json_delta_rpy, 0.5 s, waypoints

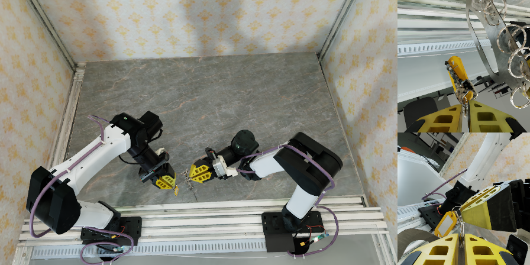R 113 21 184, -49 87 3, 71 38 59, 3. L 93 89 181, -50 -56 -66, 40 -83 40, 3. Camera -170 -3 975, 48 0 -88, -3 -100 -2

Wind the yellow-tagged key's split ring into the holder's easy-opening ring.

{"right": {"position": {"x": 1.5, "y": 3.7, "z": -1.0}, "rotation": {"roll": 0.2, "pitch": -0.4, "yaw": -0.3}, "grip": 0.00}, "left": {"position": {"x": 2.3, "y": -9.0, "z": 1.8}, "rotation": {"roll": 0.7, "pitch": 1.5, "yaw": 0.0}, "grip": 0.00}}
